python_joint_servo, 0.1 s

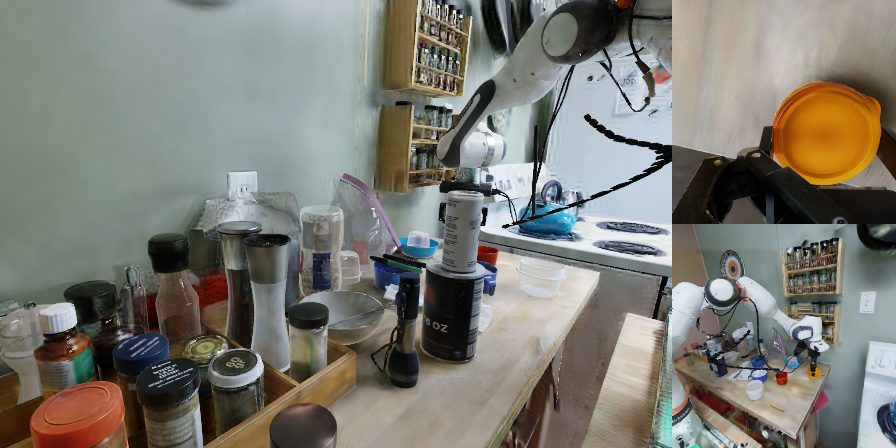R joints -15 40 -17 -97 17 136 33, 583 -342 39, 1 0 -100, 96 26 1, 78. Camera 110 721 313, 68 -70 -22, -72 -70 2
arm.servo_j([-0.265, 0.699, -0.301, -1.693, 0.298, 2.366, 0.584])
arm.gripper.move(0.078)

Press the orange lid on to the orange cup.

arm.servo_j([-0.265, 0.705, -0.301, -1.690, 0.299, 2.363, 0.585])
arm.gripper.move(0.055)
